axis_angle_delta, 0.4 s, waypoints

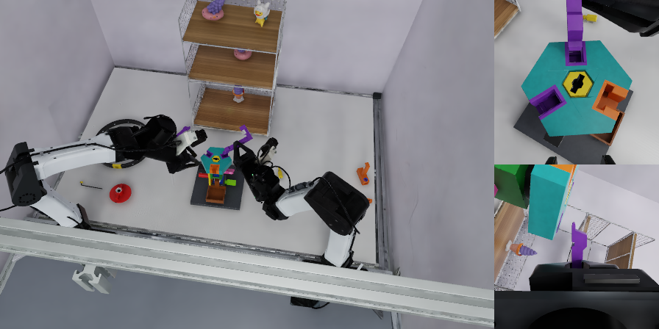R 300 -54 211, 84 55 3, -21 27 94, 12. L 229 68 210, 34 -60 -72, -87 -49 0, 27. Camera -390 -180 1202, 53 7 -84, 15 -99 1

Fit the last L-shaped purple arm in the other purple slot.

right position: 0.0 -0.1 -0.5; rotation: -0.98 -0.19 0.06 0.9; gripper: 0.0
left position: 0.1 -0.1 0.1; rotation: -0.80 -0.60 -0.02 0.3; gripper: 2.8
